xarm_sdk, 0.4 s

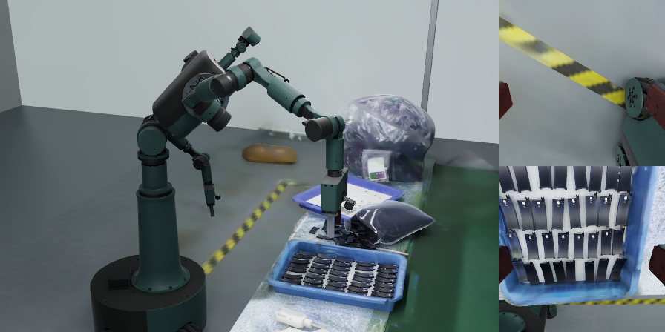R 560 -857 174, 2 -7 -100, -44 -89 5, 86. L 300 411 -334, 10 1 -100, 1 -100 -1, 86. Base. Camera 158 -2238 864, 12 93 -34, 99 -12 0
right.set_servo_cartesian([560.4, -856.8, 174.5, 177.1, -3.0, -26.3])
right.set_gripper_position(850)
left.set_servo_cartesian([300.1, 411.2, -334.1, -179.6, -5.7, 0.8])
left.set_gripper_position(850)
base.move(0.0, 0.0, 0.0)

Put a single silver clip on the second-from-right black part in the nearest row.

right.set_servo_cartesian([722.9, -726.2, 229.6, 174.7, -8.1, -27.2])
left.set_servo_cartesian([300.0, 411.3, -334.1, -179.7, -5.8, 0.9])
